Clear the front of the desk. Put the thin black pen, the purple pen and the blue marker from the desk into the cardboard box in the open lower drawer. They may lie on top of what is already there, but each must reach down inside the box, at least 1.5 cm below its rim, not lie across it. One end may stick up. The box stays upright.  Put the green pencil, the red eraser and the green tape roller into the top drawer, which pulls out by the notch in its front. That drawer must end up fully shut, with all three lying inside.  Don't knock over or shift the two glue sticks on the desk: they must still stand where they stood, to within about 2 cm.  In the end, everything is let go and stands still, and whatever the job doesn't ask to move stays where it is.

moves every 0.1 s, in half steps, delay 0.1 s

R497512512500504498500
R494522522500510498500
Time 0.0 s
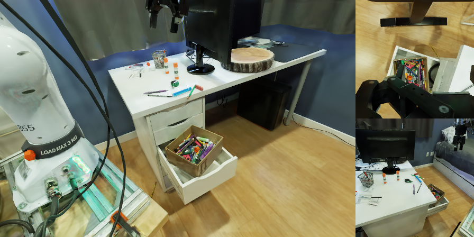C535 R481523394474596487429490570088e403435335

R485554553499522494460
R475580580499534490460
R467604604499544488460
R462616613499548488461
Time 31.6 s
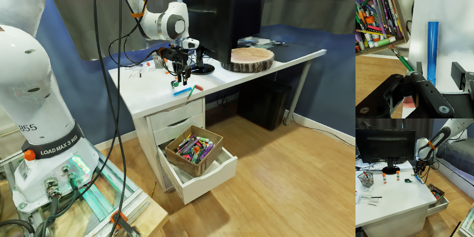C535 R493595465500600499445500583044e442458386

R496498496
R496500496
hold
hold
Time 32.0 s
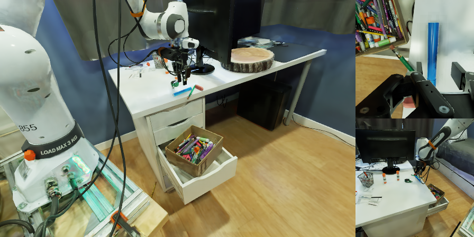C535 R493594465500600499445500583044e442458386

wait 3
R502516502
R502530502
R502556504
R505578506
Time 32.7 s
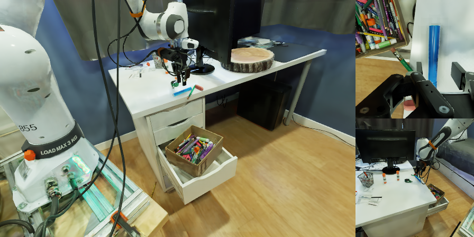C535 R492595464499600499445501583044e442458386

R507580511
R509572511
R511554515
R513536517
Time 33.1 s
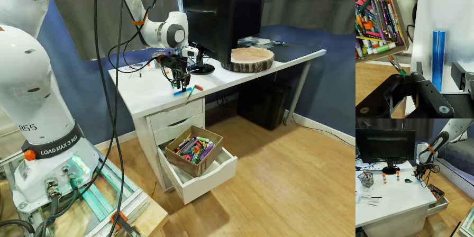C535 R491604463498600499445500584044e444461389

R514524519
R514516519
R514516519
R514516519
R514516519
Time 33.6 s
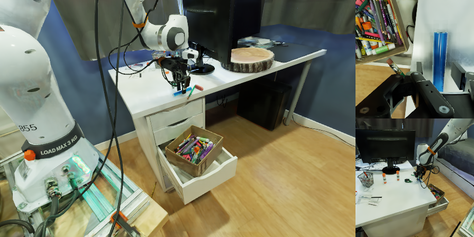C535 R491605463498600499445500584044e445462389

R513516517
R507514513502498498460
R503508508500498498460
R502502502500500500460
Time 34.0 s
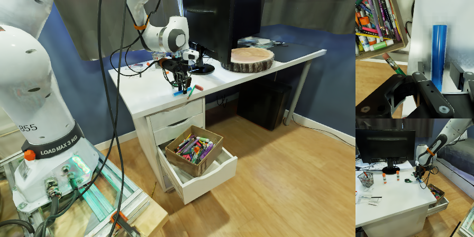C535 R492607465499600500444500583036e446464391

R500498500500500500469
R500494498500500500479
R498496496500500500480
R498496496500500500480
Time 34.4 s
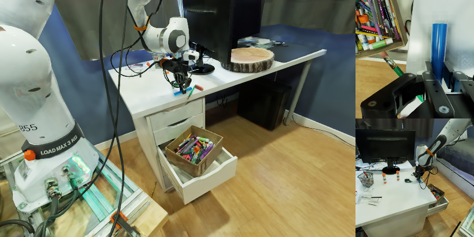C535 R493608465500600500444500583020e446465391

R498496496500500500480
R498496496
R498496496
R498496496
R498496496
R498496496
R498496496
R498496496
R498496496
R496496496
R496498498
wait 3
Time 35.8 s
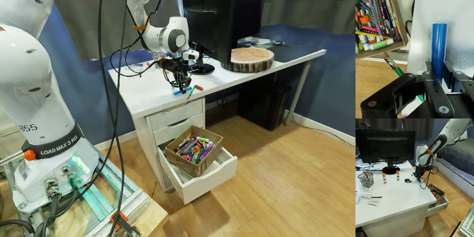C535 R493607465500600500444500583020e445464391

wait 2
R502484498
R503468494
R512446459502498502490
R517428421504494504490
R525436376505492508490
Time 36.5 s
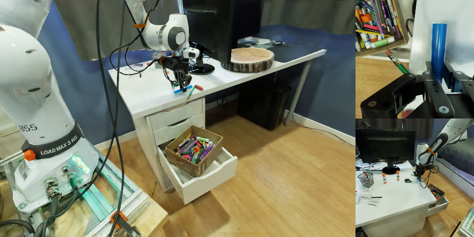C535 R494604463501600501444500583020e445462388

R525448348507492511490
R524482335509490511490
R520510339511488511490
R512560364513486511490
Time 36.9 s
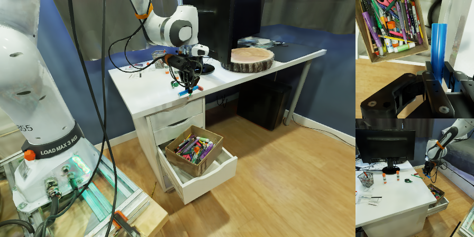C535 R501597441497600502441497581020e445454377

R507596392513486511490
R504630430513486509490
R503656460513488509490
R505676488513490509490
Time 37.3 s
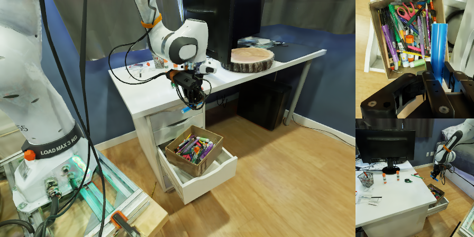C535 R502609422493600506437491577020e452455371

R505686506513492509490
R510690519513494507490
R516692525511494507490
R518680528510496505490
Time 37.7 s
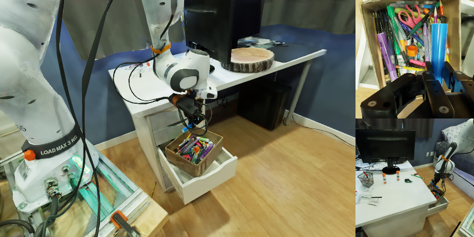C535 R500632418489599509434486573020e465470373

R520668528508498503490
R522634524506500501490
R522604520
R523570516
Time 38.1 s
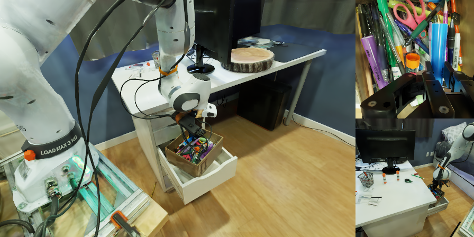C535 R500653419487599511433483573020e474488377

R521548512
R519534510
R517526508
R514524505502498498514
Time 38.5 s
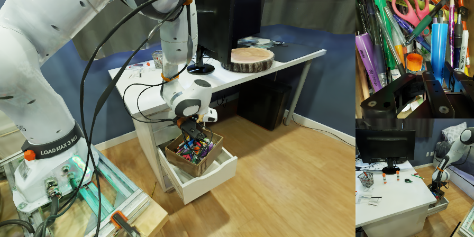C535 R501658420487598512434483573020e476494377

R512522505502498498514
R510522503502498500514
R510522503502498500507
R508520503
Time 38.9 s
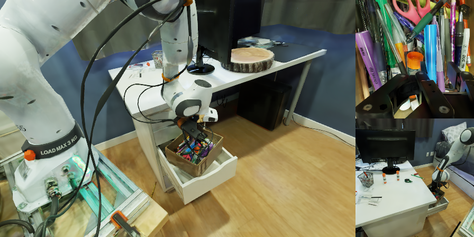C535 R502659421488598512433483572034e476495377

R506516503
R504510502
R504502502
R502498500
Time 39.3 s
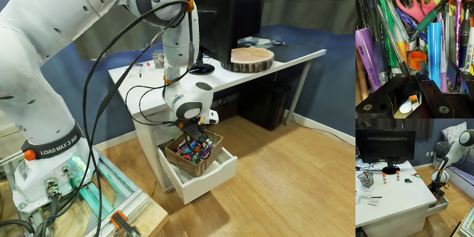C535 R503662421488598513433482572034e477497378

R500494500
R498494500
R496494500
R496494500
R496494500
R496494500
R496494500
R496494500
R496494500
R496496498
R496496498
R496496498
R498496498
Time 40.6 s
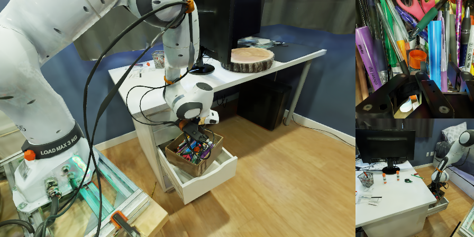C535 R503662421488598513433482572034e477497377

R498496498
hold
hold
hold
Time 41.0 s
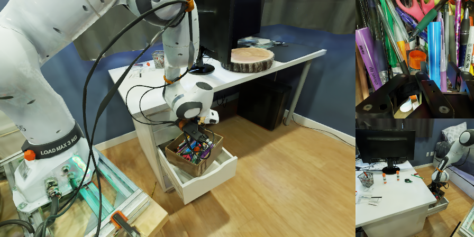C535 R503661421488598513433482572034e477497377

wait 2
R500486500
R500472500
R498436504506502504500
R496406506511502509500
R491396511530508523540
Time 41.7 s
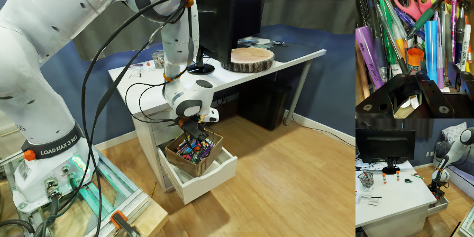C535 R503657422487598515434481572034e477494374

R487400511547512534540
R485416517561516543540
R484436521568518546536
R480460540570520546527
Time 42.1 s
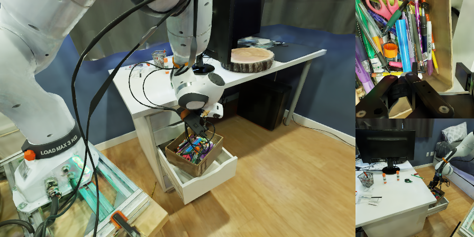C535 R500641425472589536443454569060e481489352

R472480564574522546518
R466498589574522546509
R467510606574524548500
R475520606570524546500
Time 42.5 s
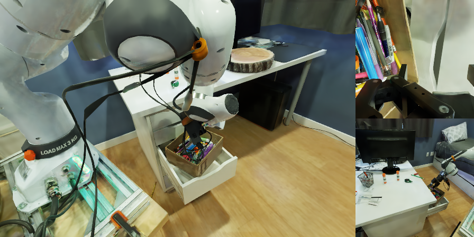C535 R493633429457562565464422551082e484502325

R479526603565524542500
R486530593548520530500
R487530585530516521500e496612526
R492526570515510511500e504562543
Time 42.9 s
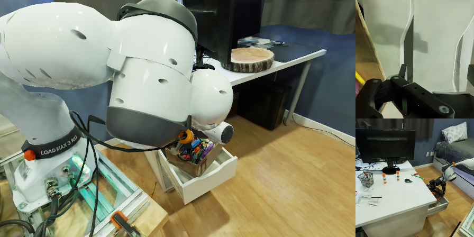C535 R487633442454531583484405527082e483524316

R496522552505504506500
R503520532
R506520519
R507524507
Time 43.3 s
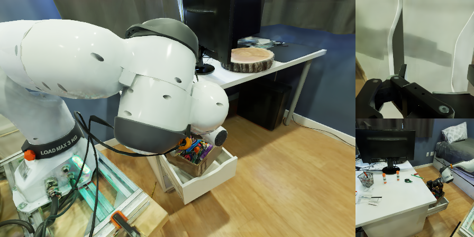C535 R486633449456525586488403522082e483530319

R504528500
R502528498
R502528500
R500526500
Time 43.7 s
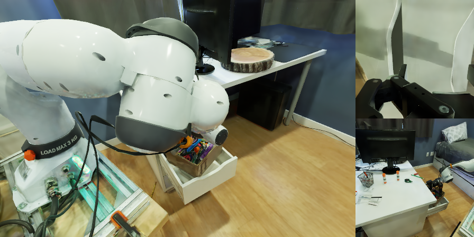C535 R487633450456525586488403522082e483530320

R498522502
R498514504
R498506502
hold
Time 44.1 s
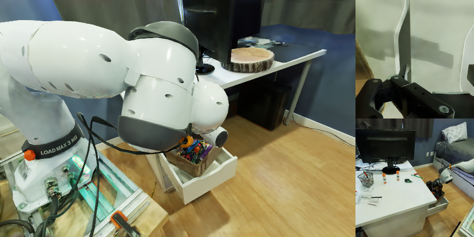C535 R486636450456526586488403523082e483531321

hold
R502496498
R500496498
hold
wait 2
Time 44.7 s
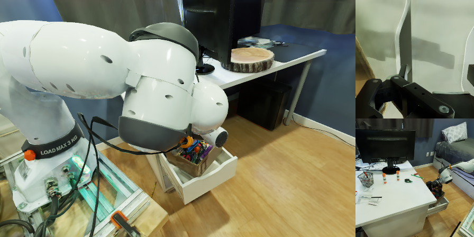C535 R487636450456526586489403523082e483532322

hold
hold
hold
hold
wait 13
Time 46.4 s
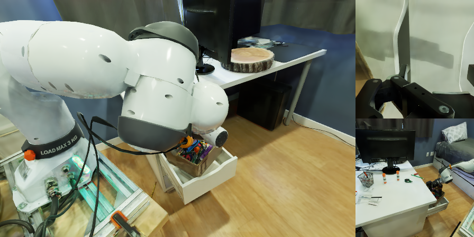C535 R486636450456525586489403523082e483531321

R494504505
R485504511
R480504520
R478506528e509492531
R481510537e510492543
R482514543
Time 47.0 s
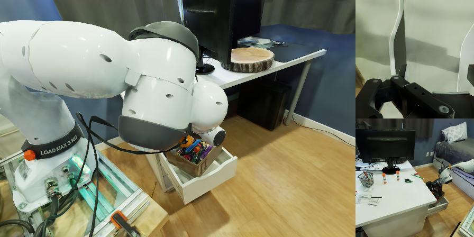C535 R483635452455524586491403522082e483531322

R485520539497500494500
R489522533497500492500
R496520524499502494500e510490545
R505520516499502494500e508486543
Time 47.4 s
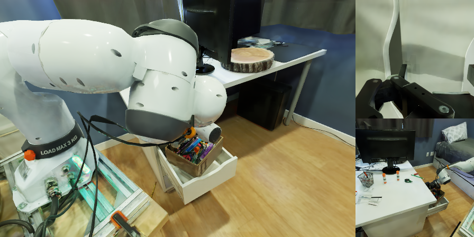C535 R480636456455525586491403523082e485531327

R507522509497502494500
R508522505497500492500
R506528503493498491500
R506536501491500489500e508480547
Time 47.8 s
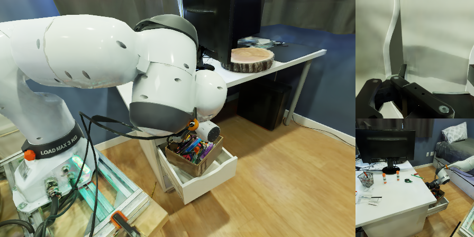C535 R480637457456526586490403524082e485529330

R506542499489500489500e510478551
R506542499487500489500
R509540493487498489500
R509540487487498491500
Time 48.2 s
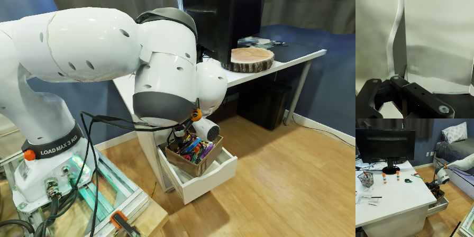C535 R481638457456529585488404526082e486527333

R516538475487500491500
R523538462485502491500
R531538444481502488500e504458518
R538538431479502488500e505448514
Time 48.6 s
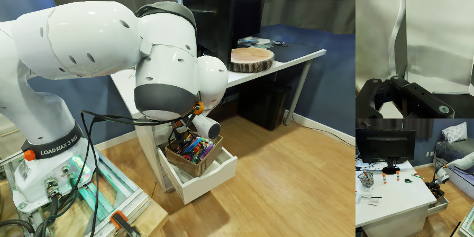C535 R481638456456531584487405528082e487524334

R543538419477502486500
R548538414479500486500
R553538402479500486500
R557536392479502488500
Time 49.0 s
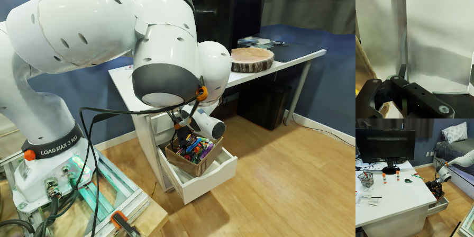C535 R485638449457537582483407534082e487517334

R563536379479502488500
R568536367479504488500
R570536361479502488500
R570534359479502488500
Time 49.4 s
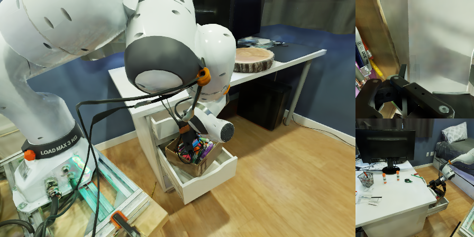C535 R492638436458544580480410539082e486509331

R570534361477500488500
R568534363477500488500
R561534377479500490500
R554534388481500490500
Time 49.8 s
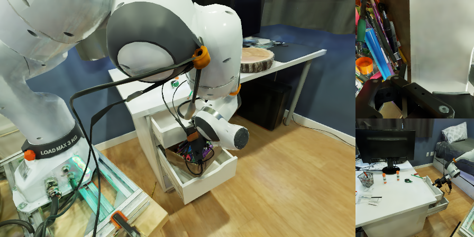C535 R501638419461550577477414545082e485503327

R540534413483500492500
R530534434486498495500
R518534455488498497500
R511534471492498497500
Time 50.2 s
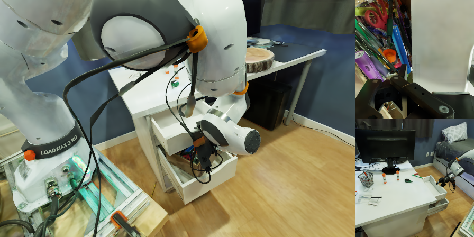C535 R507637408463555575475417549082e484499325

R506534478492498497500
R506534480492498497500
R506534480492498497500
R506534480492498497500
R506534480492498497500
R506534480492498497500
R503502490492498497500
R500468498492498497500
R500452498492496497500
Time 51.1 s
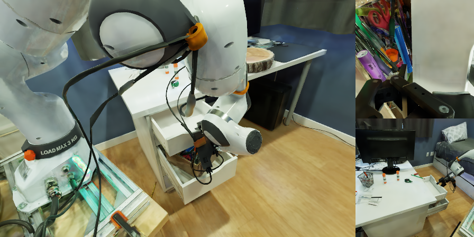C535 R507637407463556574475417550082e483497325

R498440500492494495500
R494408501485486487460
R490380503478478478460
R487354515469468467460
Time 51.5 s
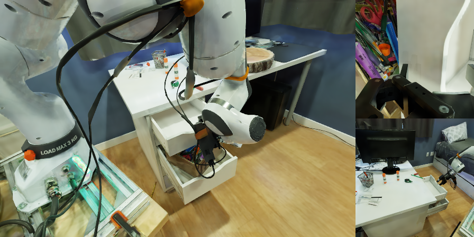C535 R509627408463559572471419552074e480488327

R486340525459460458467
R483346553452454452476
R483356577448450447486
R485390607450450446495
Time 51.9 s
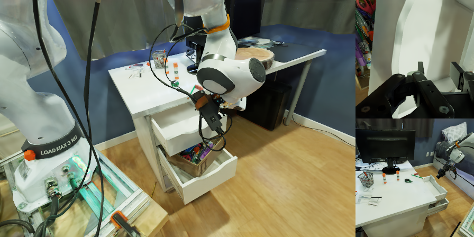C535 R509605414463576554448435555038e469466338

R489418628453452444500
R496458642462460451500
R503488649469466459500
R515508656475470466500
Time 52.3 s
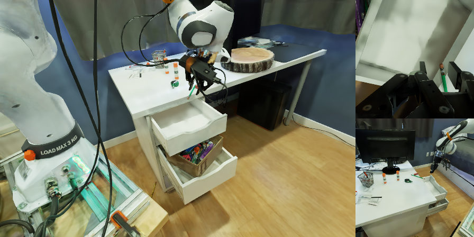C535 R504590435475594525421465551036e455453358

R524522661478472470500
R529534655476472470500
R526546647474470470500
R527550607476474476500
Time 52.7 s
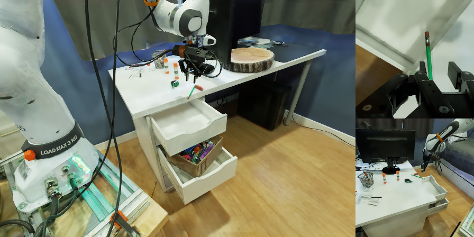C535 R504588457490599510410487541036e452456372

R526550572481480482500
R529544537487488491500
R531536517492492495500
R525528508494496497500
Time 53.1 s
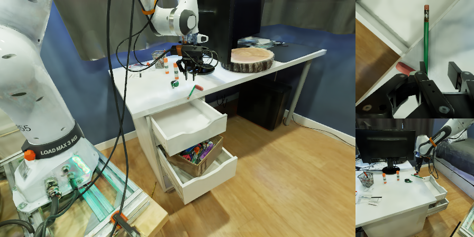C535 R504592468499600502406498533036e452462382

R519524508
R513524509
R509524511
R507524511
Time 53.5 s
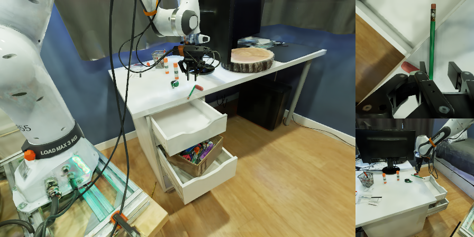C535 R506592468500600501405500532036e452463383

R505518508
R504510504
hold
R500496498
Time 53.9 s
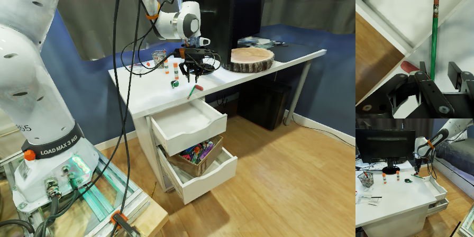C535 R507596469500600500405500531036e454466385

R498494498
R498494498
R496494496
R496494496
R496496496
R496496496
R496496496
R496496496
R496496496
R496496496
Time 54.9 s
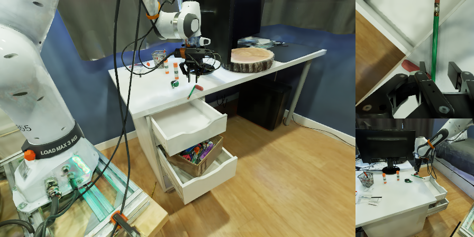C535 R507595469500600500405500532036e454466385

R496498496
R496500496
hold
hold
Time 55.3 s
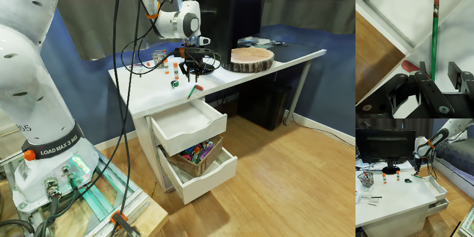C535 R507595469500600499405500531036e454466385

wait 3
R500516500
R498530498
R496554498
R498576502
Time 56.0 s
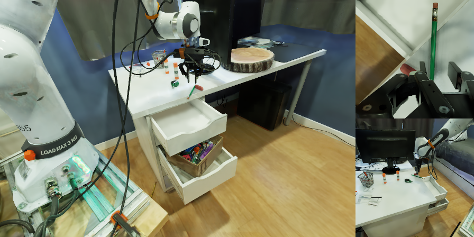C535 R506596468499600498405500532036e454466385

R501576508
R503570512
R507552517
R509536517
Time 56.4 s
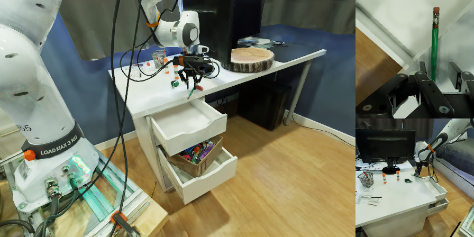C535 R505604466499600498405500532036e455468386

R510524519
R512516519
R512516519
R512516519
R512516519
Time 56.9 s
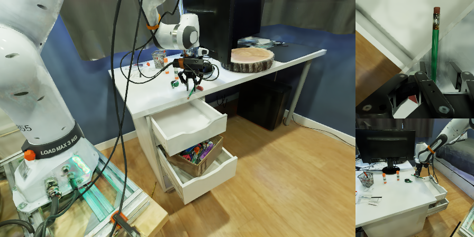C535 R504606466499600498405500532036e456470387

R511514517
R507512513502498500464
R505508508502498500464
R504502504502498500468
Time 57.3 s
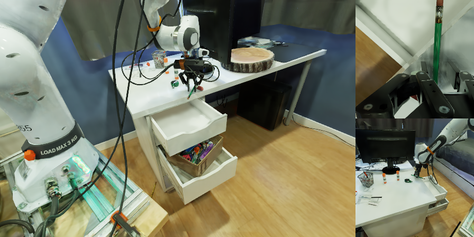C535 R505608468500600499405500531028e456471388

R502498502500498500477
R498498498500498500487
R496500496500498500493
R496498496500498502493
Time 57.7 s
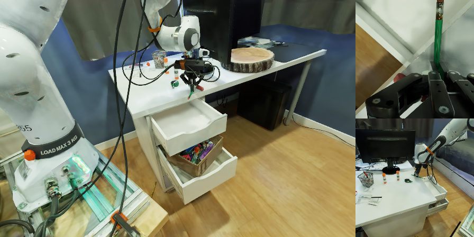C535 R506608469500600500405500531007e457472388

R496498498500500502493
R496498498
R496498498
R496498498
R496498498
R496498498
R496498498
R496498498
R496498496
R496498498
R496498498
R496498498
R496498498
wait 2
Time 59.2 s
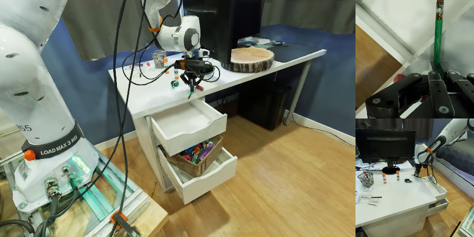C535 R506608468499600500405499531007e457472388

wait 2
R500484498
R502468496
R498432472
R494398447
R486396400498502498493
